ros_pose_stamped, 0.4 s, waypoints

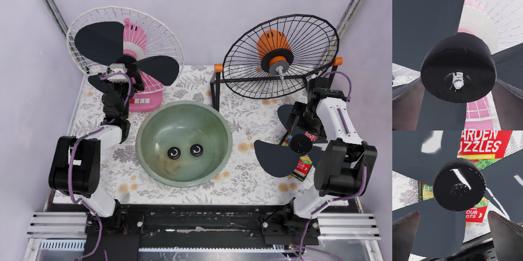R 305 -379 129, 20 -22 -96, -45 -89 10, 87. L 489 277 268, 98 2 21, 3 -100 0, 84. Camera -171 11 966, 51 1 -86, 1 -100 -1
right_pose: {position: {x: 0.3047, y: -0.3790, z: 0.1292}, orientation: {x: 0.963, y: -0.223, z: 0.125, w: 0.083}}
right_gripper: {position: 0.0868}
left_pose: {position: {x: 0.4887, y: 0.2769, z: 0.2675}, orientation: {x: -0.630, y: -0.008, z: -0.777, w: 0.010}}
left_gripper: {position: 0.0841}

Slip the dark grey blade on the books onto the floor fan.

right_pose: {position: {x: 0.3050, y: -0.3790, z: 0.1293}, orientation: {x: 0.963, y: -0.223, z: 0.125, w: 0.083}}
left_pose: {position: {x: 0.5004, y: 0.2784, z: 0.2667}, orientation: {x: -0.630, y: -0.007, z: -0.777, w: 0.006}}
left_gripper: {position: 0.0430}
